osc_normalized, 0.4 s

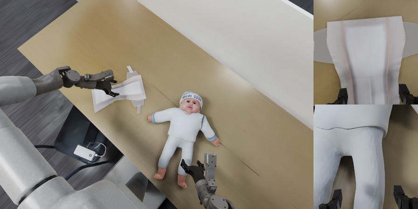R 320 -105 113, 33 46 -82, 59 -78 -20, 72. L 351 460 75, 53 -37 -77, -57 -82 0, 72. Camera 246 53 937, 21 18 -96, 67 -74 0

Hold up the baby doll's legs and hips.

[0.005, 0.005, -0.074, 0.000, 0.000, 0.000, -1.00, 0.002, -0.008, -0.076, -0.003, 0.006, 0.004, -0.86]
